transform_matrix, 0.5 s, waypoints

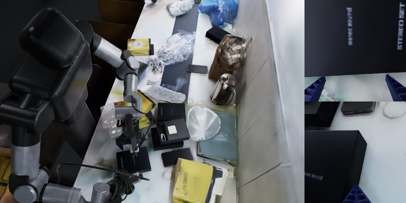R 348 -218 41, 37 64 -67, 59 -72 -37, 0. L 287 -86 48, 2 -28 -96, -90 -42 10, 89. Camera 491 -474 1159, -11 54 -84, 98 21 0
right matrix: 0.721 0.589 0.366 0.348 0.260 -0.719 0.644 -0.218 0.642 -0.370 -0.672 0.041; gripper: 0.000
left matrix: 0.427 -0.904 0.020 0.287 -0.865 -0.415 -0.283 -0.086 0.264 0.104 -0.959 0.048; gripper: 0.089

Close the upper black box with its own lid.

right matrix: 0.723 0.587 0.364 0.344 0.258 -0.719 0.645 -0.213 0.640 -0.373 -0.671 0.040
left matrix: 0.421 -0.907 0.017 0.292 -0.870 -0.409 -0.275 -0.092 0.257 0.101 -0.961 0.044; gripper: 0.090
